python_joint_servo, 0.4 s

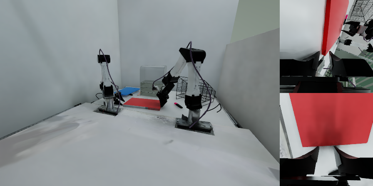R joints 35 96 45 -19 -26 -50, 207 -74 24, -5 52 -85, 100 6 -2, 54. L joints 50 110 27 -46 53 44, 127 260 23, 30 -83 -47, 19 -43 88, 33. Camera -700 -224 399, 89 34 -29, 36 -93 0
right.servo_j([0.618, 1.678, 0.786, -0.338, -0.445, -0.875])
right.gripper.move(0.054)
left.servo_j([0.867, 1.921, 0.478, -0.801, 0.930, 0.764])
left.gripper.move(0.033)

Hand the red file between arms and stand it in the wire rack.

left.servo_j([0.865, 1.954, 0.476, -0.777, 0.950, 0.755])
